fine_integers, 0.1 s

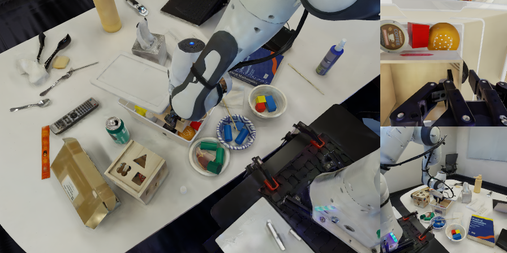R 512 172 93, 1 20 -98, -33 92 19, 30. Camera 151 400 896, 35 -28 -89, -63 -78 0
51247,17190,9333,-5210,30406,3050,2988

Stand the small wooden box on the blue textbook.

51819,17209,8966,-5251,30373,2842,2950
